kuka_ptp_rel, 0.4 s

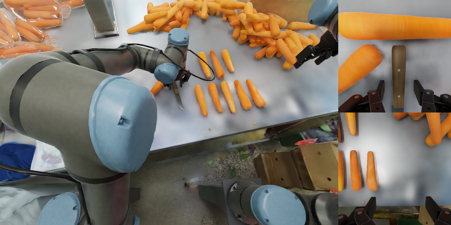R joints -104 -100 -96 -77 90 -24, 492 -561 218, -2 0 -100, 17 -99 0, 88. L joints -111 -123 -97 -52 90 -34, 535 -47 18, 0 0 -100, 23 -97 0, 55. Camera 76 1 752, 39 -1 -92, -3 -100 0

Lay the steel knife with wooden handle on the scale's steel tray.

R: GRIP(87.6)
L: PTP_REL {A1 -0.03, A2 0.05, A3 -0.25, A4 0.32, A5 0.00, A6 -0.05}
L: GRIP(0.0)
